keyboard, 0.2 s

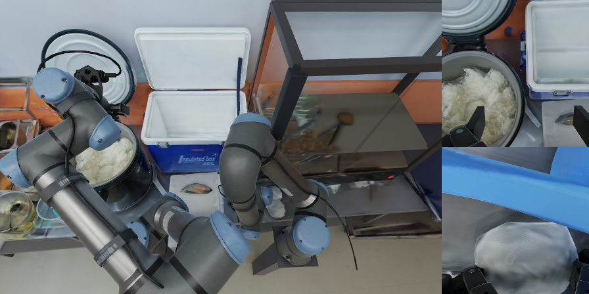R 208 1218 439, 45 88 19, -38 0 93, 71. L -362 615 521, -5 87 49, 100 4 3, 88. Camera 1234, 1 84 54, 100 -2 0

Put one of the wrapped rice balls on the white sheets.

R> a3 r10 s1
